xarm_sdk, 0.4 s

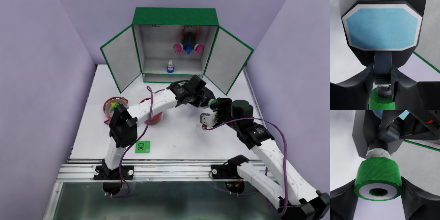R 279 -228 206, 77 35 -54, 52 17 84, 62. L 338 -153 183, 53 -39 -75, 65 -37 66, 26. Camera -107 37 850, 49 0 -87, -1 -100 0
right.set_servo_cartesian([279.2, -227.5, 205.7, 122.8, -2.7, 112.6])
right.set_gripper_position(646)
left.set_servo_cartesian([337.9, -153.2, 182.9, 138.7, 3.3, 57.3])
left.set_gripper_position(270)

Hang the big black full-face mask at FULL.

right.set_servo_cartesian([278.0, -229.5, 203.2, 123.3, -9.4, 108.1])
right.set_gripper_position(216)
left.set_servo_cartesian([337.1, -154.8, 184.4, 138.7, 3.9, 56.1])
left.set_gripper_position(0)
